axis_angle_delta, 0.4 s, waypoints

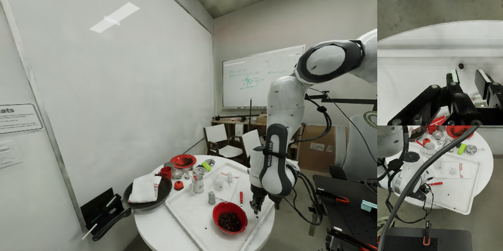R 423 -49 53, 0 0 -100, 32 95 0, 25. Camera 403 562 654, 53 -81 -24, -84 -53 -7

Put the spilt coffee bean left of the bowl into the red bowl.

position: -0.3 0.0 -3.7; rotation: 0.11 -0.01 0.99 0.5; gripper: 2.5
